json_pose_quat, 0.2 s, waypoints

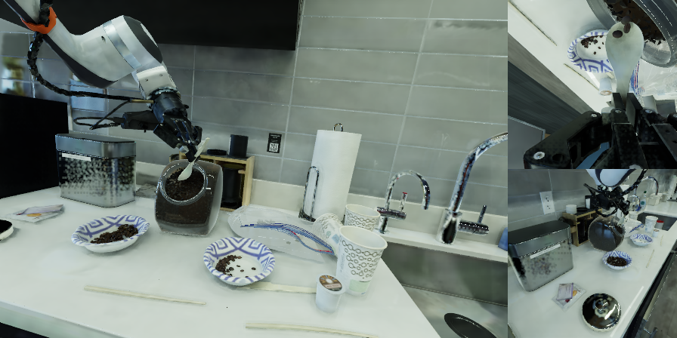R 599 99 225, 1 -67 -74, 100 1 1, 10. Camera 267 -280 301, 84 51 -18, 54 -84 11
{"arm": {"position": [0.599, 0.099, 0.225], "rotation": [0.258, 0.657, 0.663, -0.250], "gripper": 0.010}}

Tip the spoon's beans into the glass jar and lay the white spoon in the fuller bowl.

{"arm": {"position": [0.600, 0.112, 0.230], "rotation": [0.314, 0.632, 0.632, -0.319], "gripper": 0.000}}
